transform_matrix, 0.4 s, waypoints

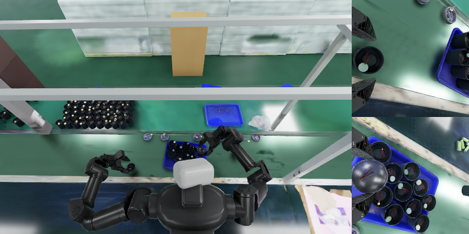R 437 -103 144, -18 53 -83, 94 33 1, 63. L 339 422 96, 19 -52 -83, -94 -34 0, 70. Camera -143 42 1420, 57 3 -82, 2 -100 -3
right matrix: -0.280 0.943 -0.181 0.437 0.779 0.333 0.532 -0.103 0.562 0.008 -0.827 0.144; gripper: 0.063
left matrix: 0.280 -0.942 0.188 0.339 -0.782 -0.337 -0.525 0.422 0.558 0.000 -0.830 0.096; gripper: 0.070

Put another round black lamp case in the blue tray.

right matrix: -0.280 0.943 -0.182 0.437 0.778 0.334 0.532 -0.102 0.562 0.007 -0.827 0.099; gripper: 0.022
left matrix: 0.286 -0.939 0.192 0.338 -0.776 -0.344 -0.529 0.421 0.563 0.003 -0.827 0.070; gripper: 0.082
